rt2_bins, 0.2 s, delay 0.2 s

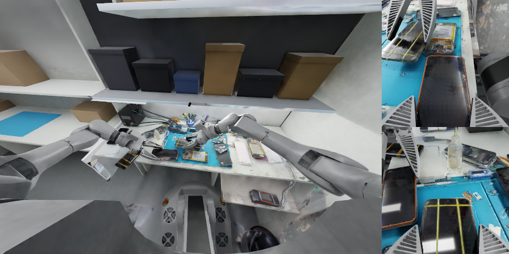R 361 59 35, 17 74 -65, 97 -24 -2, 79. L 287 229 23, -1 -79 -62, -100 4 -4, 76. Base. Camera -108 25 590, 75 0 -66, 0 -100 -1

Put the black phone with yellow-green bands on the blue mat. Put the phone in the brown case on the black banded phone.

0 131 131 121 128 127 132 120 136 130 135 128 124 128 120 128 128 128
